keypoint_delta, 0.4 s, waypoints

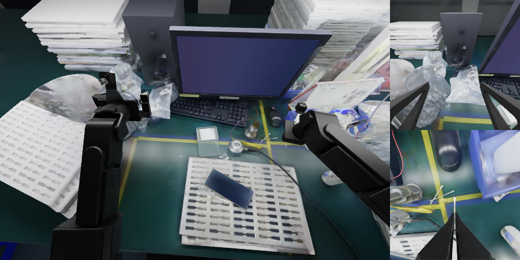R 346 538 265, 2 98 17, 97 2 -22, 3. L -201 368 336, 3 33 94, 100 0 -3, 99. Base. Camera 606, 0 87 50, 100 1 0

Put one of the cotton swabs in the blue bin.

R534491487491473569483474578 L501499500498502501498501500 B500500501
